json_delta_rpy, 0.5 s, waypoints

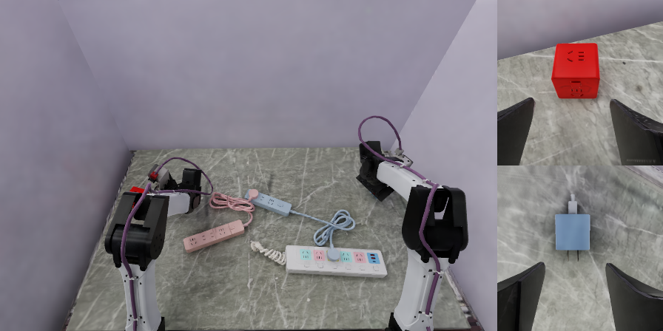R 480 -405 57, 32 -61 -72, -88 -47 1, 67. L 444 404 68, 29 94 -17, 96 -29 -2, 83. Camera -74 60 823, 66 0 -75, 0 -100 0

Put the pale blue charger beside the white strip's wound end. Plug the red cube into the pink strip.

{"right": {"position": {"x": 10.1, "y": -11.1, "z": -14.8}, "rotation": {"roll": 0.0, "pitch": -0.8, "yaw": 0.0}, "grip": 0.70}, "left": {"position": {"x": 9.5, "y": 21.1, "z": -22.7}, "rotation": {"roll": -0.7, "pitch": 0.1, "yaw": -0.5}, "grip": 0.94}}
